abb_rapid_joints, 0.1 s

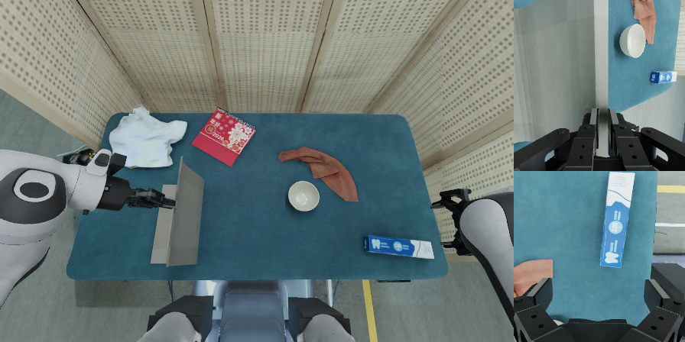R joints -11 -27 -21 -141 -11 115 19, 334 -482 307, -1 -1 -100, -100 0 1, 85. L joints 23 -22 -3 -145 -43 100 -8, 376 221 299, 0 -69 -72, 1 -72 69, 9. Camera 248 -8 881, 36 -1 -93, 2 -100 1
T_ROB_R: MoveAbsJ [-11.3,-27.4,-21.0,-141.4,-11.1,115.1,19.4], vmax, fine, tool0;
T_ROB_R: g_MoveTo 84.9;
T_ROB_L: MoveAbsJ [22.8,-22.2,-2.9,-145.0,-42.7,100.4,-8.5], vmax, fine, tool0;
T_ROB_L: g_MoveTo 9.5;

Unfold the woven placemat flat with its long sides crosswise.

T_ROB_L: MoveAbsJ [19.7,-23.2,-9.2,-150.4,-44.4,111.4,-10.9], vmax, fine, tool0;
T_ROB_L: g_MoveTo 0.0;
